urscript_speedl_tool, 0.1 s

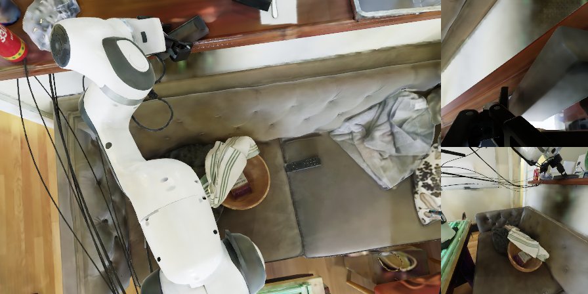R -105 676 398, 47 74 48, -73 1 69, 74. Camera 1028, 0 99 15, 100 0 0

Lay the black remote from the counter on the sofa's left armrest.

speedl(in_tool([-0.002, -0.008, 0.002, 0.00, 0.00, 0.00]), a=5)
rq_move(158)
